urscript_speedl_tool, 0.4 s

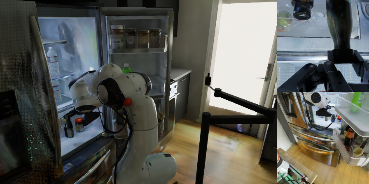R -452 573 1129, -77 53 36, -43 -2 -90, 32. Camera 789, 0 34 94, 100 0 0

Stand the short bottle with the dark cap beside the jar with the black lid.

speedl(in_tool([-0.026, 0.001, 0.128, 0.00, 0.00, 0.00]), a=5)
rq_move(253)
